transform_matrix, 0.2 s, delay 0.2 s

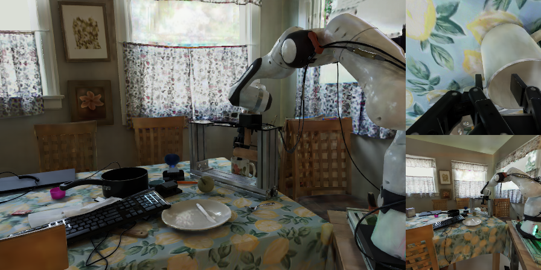R 490 -539 95, 24 19 -95, -58 81 1, 39. Camera 259 703 416, 30 -94 -17, -95 -30 -3
matrix: -0.776 -0.583 0.242 0.490 -0.551 0.813 0.189 -0.539 -0.307 0.013 -0.952 0.095; gripper: 0.039

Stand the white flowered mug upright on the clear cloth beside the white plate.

matrix: -0.776 -0.583 0.241 0.496 -0.554 0.812 0.184 -0.543 -0.303 0.009 -0.953 0.081; gripper: 0.000
